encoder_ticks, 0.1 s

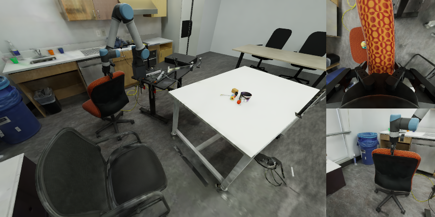R joints -259 -69 129 -153 -100 -194, 177 -433 936, -16 -8 -98, 90 40 -18, 85. Camera 1599 -573 1545, -66 40 -63, 52 86 0
-901,1269,3516,306,913,-155,85

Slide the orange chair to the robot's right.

-897,1245,3511,334,913,-152,85
